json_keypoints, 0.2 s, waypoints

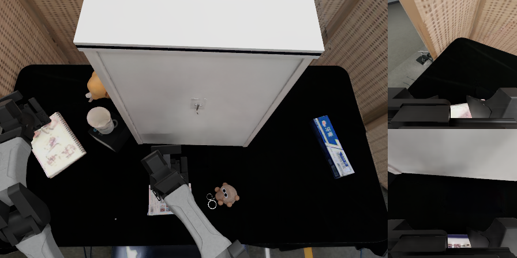R 381 78 14, 42 8 -90, 20 -98 0, 74. L 537 618 15, 59 49 -64, 63 -77 0, 74. Camera 239 -1 906, 36 2 -93, 13 -99 3
{"right": {"points": [331.0, 68.0, 121.9, 372.2, 124.3, 13.5, 390.7, 32.1, 13.5]}, "left": {"points": [466.0, 560.1, 92.1, 566.7, 582.2, 14.9, 507.3, 654.6, 14.9]}}

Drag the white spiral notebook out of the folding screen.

{"right": {"points": [311.7, 64.8, 127.8, 348.1, 121.0, 17.7, 368.2, 29.2, 17.6]}, "left": {"points": [447.5, 533.6, 93.8, 541.0, 541.4, 5.4, 487.9, 619.0, 6.1]}}
